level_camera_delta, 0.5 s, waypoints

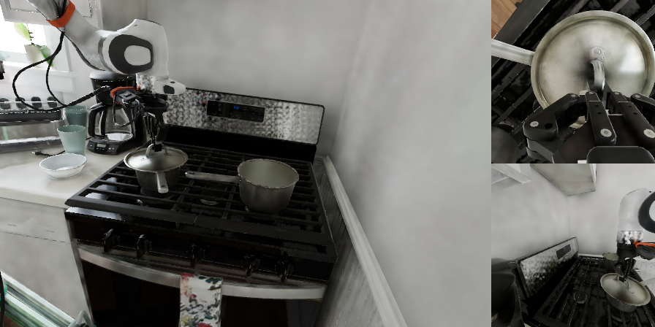R -248 318 763, 0 100 0, -64 0 77, 13. Camera 480, 4 41 91, 99 -10 0

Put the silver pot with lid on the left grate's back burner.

R501499500500500500529
